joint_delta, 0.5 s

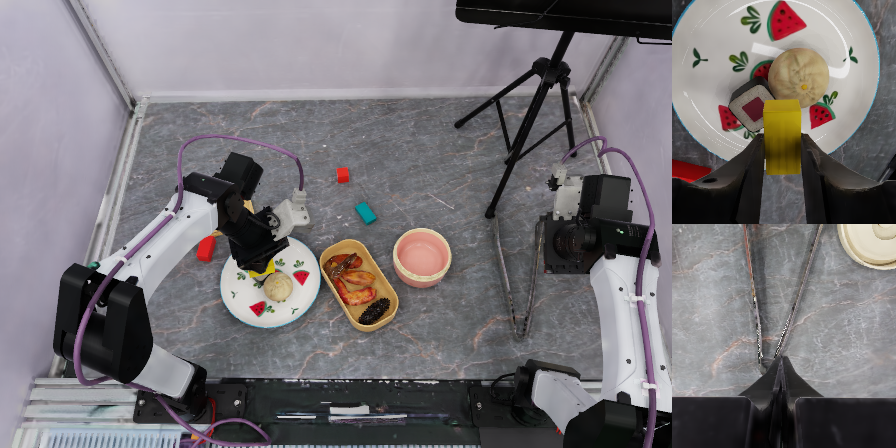R joints -12 60 56 -59 -5 -10, 216 -336 157, 47 0 -88, 0 -100 0, 0. L joints -20 86 64 -58 20 49, 243 180 101, 3 -37 -93, -95 -31 9, 24. Camera -169 7 969, 49 3 -87, 1 -100 -3

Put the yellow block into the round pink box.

L378556581555464353476
